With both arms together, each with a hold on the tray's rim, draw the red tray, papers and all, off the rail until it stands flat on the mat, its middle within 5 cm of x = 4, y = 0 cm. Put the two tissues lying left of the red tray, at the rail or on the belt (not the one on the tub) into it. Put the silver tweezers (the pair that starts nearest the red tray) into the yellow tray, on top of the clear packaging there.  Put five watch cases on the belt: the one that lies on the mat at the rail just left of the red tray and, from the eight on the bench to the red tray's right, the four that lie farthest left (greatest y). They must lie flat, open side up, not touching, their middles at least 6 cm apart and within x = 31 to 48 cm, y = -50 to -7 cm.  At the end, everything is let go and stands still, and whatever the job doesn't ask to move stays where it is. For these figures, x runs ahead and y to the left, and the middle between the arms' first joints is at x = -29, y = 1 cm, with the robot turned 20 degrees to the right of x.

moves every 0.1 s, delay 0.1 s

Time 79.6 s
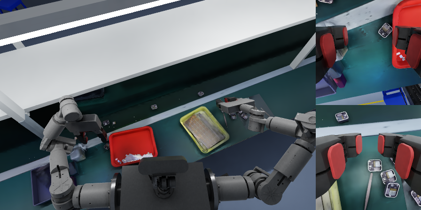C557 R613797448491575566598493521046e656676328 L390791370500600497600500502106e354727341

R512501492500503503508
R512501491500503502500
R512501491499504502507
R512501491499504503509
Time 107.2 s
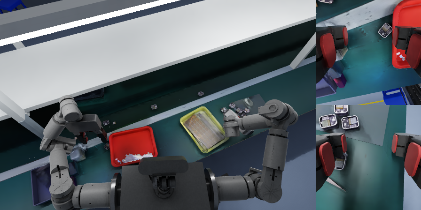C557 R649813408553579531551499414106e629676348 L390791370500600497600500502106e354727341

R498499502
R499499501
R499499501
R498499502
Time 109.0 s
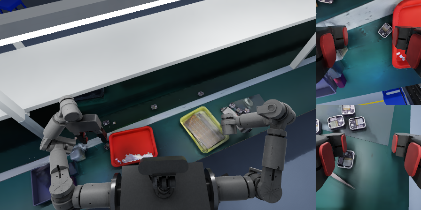C557 R646812411553579531551499414106e627675349 L390791370500600497600500502106e354727341

R492500502
R492500502
R493500502500500501500
R494500502499499502500
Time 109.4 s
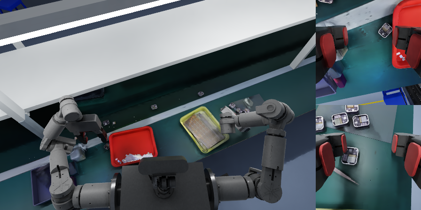C557 R643811412552579531552499415106e625675349 L390791370500600497600500502106e354727341

R495500501
R495500501
R495500501
R496500502
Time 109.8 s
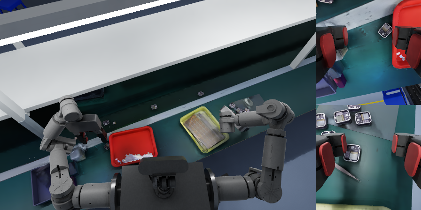C557 R641811412551580531553499415106e625675349 L390791370500600497600500502106e354727341

R496500502500500501500
R496499501
R497500500
R498500501
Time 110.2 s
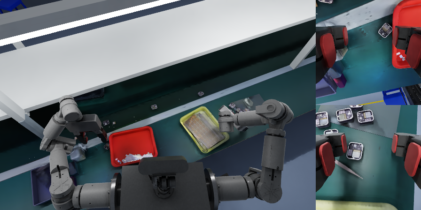C557 R639811412550581531553499415106e625675350 L390791370500600497600500502106e354727341

R498500501499499501500
R497500501
R497500500
R497499501
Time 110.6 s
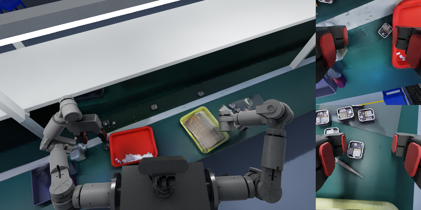C557 R638811412550581530553499416106e625675350 L390791370500600497600500502106e354727341

R498500501
R498500501
R498500500
R497500500
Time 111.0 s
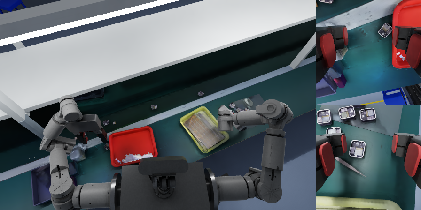C557 R637811413549582530553499415106e624675350 L390791370500600497600500502106e354727341

R497500501
R498500501
hold
hold
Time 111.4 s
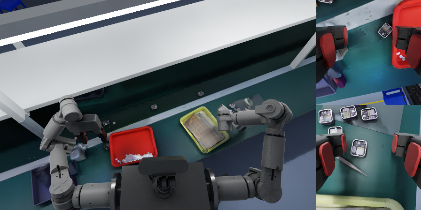C557 R636811413549582530553499416106e624675350 L390791370500600497600500502106e354727341

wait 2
R499501500500500501500
R499501500
R500502500
R500503499
R499503499
R499502500
R499502500
R499502500
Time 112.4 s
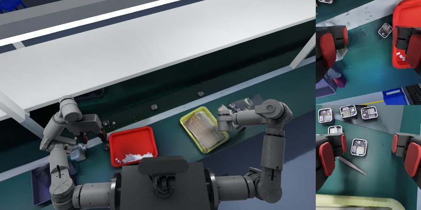C557 R636812413549582530553500415106e624675350 L390791370500600497600500502106e354727341

R500502500
R500503500
R499503499
R499502499500500501500
